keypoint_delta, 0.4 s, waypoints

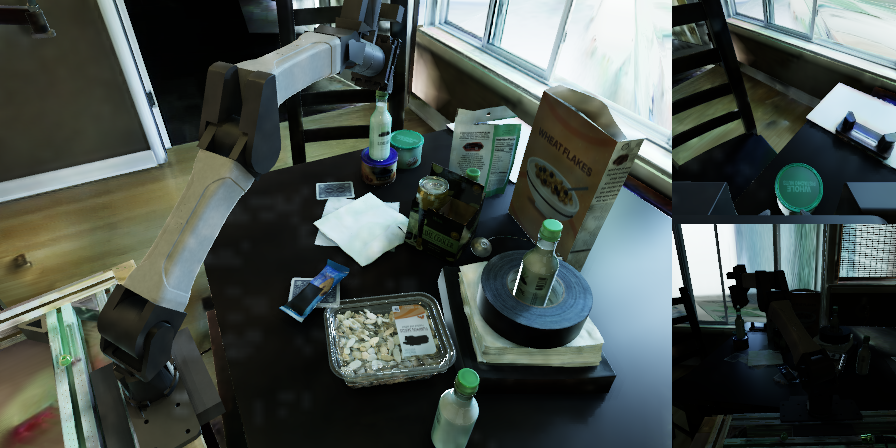R 90 408 899, 45 46 76, 86 0 -51, 23. Camera 634, -2 66 75, 100 2 0

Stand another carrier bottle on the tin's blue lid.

R497506499520494492481495515
